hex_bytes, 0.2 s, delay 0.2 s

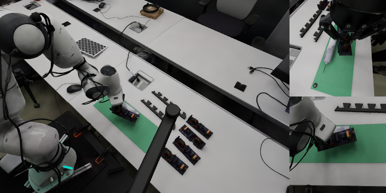R -158 875 513, 3 100 0, -47 1 -88, 23. Camera 977, 0 82 57, 100 0 0

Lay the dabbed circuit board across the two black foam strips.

8DB70E80D7FE7F864DFFA
